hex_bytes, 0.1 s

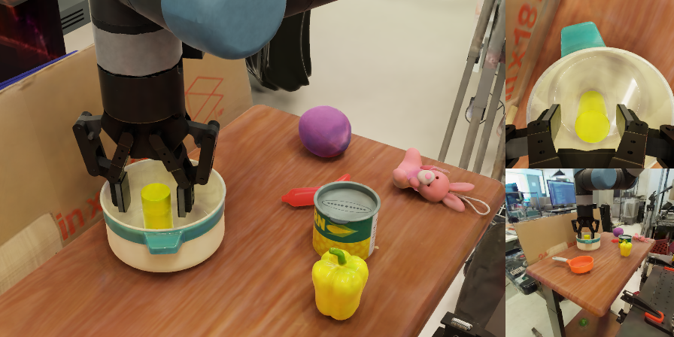R -100 443 596, 0 100 0, 99 0 -14, 52. Camera 494, 0 56 83, 100 0 0

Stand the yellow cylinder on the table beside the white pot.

800800800800800800DBB
